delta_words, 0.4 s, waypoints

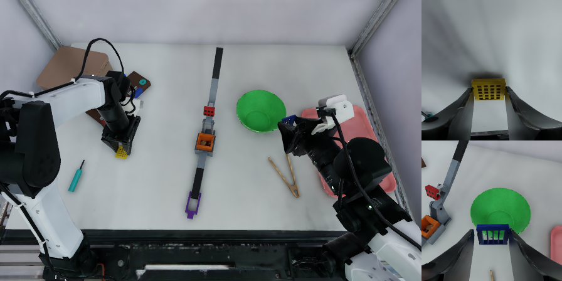R 196 492 296, -34 11 93, 94 -1 35, 35. L -261 699 319, 0 100 -4, 98 -1 -21, 35. Camera 715, 1 90 44, 100 -2 0

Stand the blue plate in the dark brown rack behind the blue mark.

R right 0 tipaway 0 close 14 L left 6 up 13 away 2 tipaway 3 ccw 4 close 14
